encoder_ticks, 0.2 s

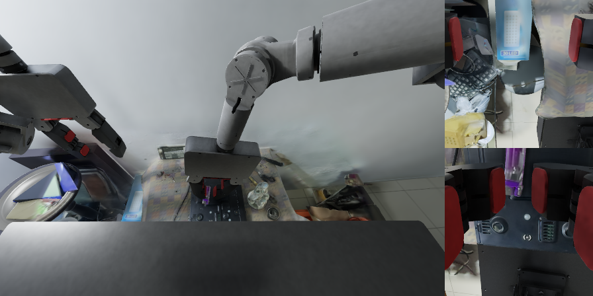R joints 25 107 146 67 -43 57 63, 347 39 88, -1 17 -99, 2 -99 -17, 36. L joints -166 -68 124 -99 -81 141 -69, 457 421 198, -1 -2 -100, 0 -100 2, 106. Torso joints 387. Base. Head 0 52. Camera 139 -1 638, 61 -1 -79, -1 -100 1
2332,3265,3712,2810,1555,2701,2769,36,164,1279,3459,926,1124,3647,1268,106,387,0,0,2048,2048,2639

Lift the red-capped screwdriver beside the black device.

2339,3260,3721,2805,1558,2714,2765,79,164,1279,3459,926,1124,3647,1268,106,387,0,0,2048,2048,2638
